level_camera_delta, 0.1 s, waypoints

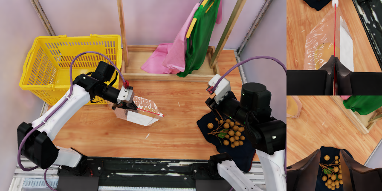R 243 638 349, -41 52 74, 70 -34 63, 35. L -44 736 373, 86 45 -22, -31 14 -94, 2. Camera 971, -1 86 51, 100 1 0

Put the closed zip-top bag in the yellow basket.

R500500500500500500501 L492443500492486496498
